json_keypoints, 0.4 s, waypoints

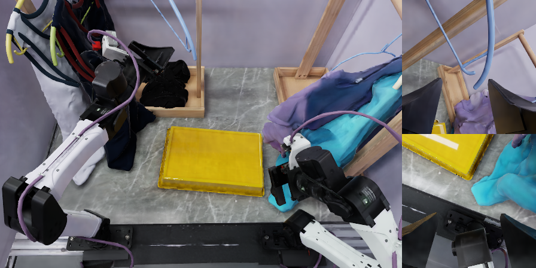R 103 -250 224, 57 24 -78, 38 -92 0, 87. L 408 95 412, 90 -41 11, -32 -48 82, 64. Camera -181 -4 963, 52 -1 -86, 0 -100 1
{"right": {"points": [34.0, -278.2, 318.0, 82.5, -200.4, 224.0, 123.1, -299.0, 223.8]}, "left": {"points": [299.8, 145.0, 398.7, 394.9, 75.1, 446.1, 421.6, 115.4, 377.0]}}

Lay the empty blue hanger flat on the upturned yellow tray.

{"right": {"points": [35.9, -277.3, 316.1, 82.4, -199.8, 220.9, 124.1, -298.1, 221.1]}, "left": {"points": [322.9, 138.2, 428.8, 416.3, 83.7, 495.9, 444.1, 100.9, 418.2]}}
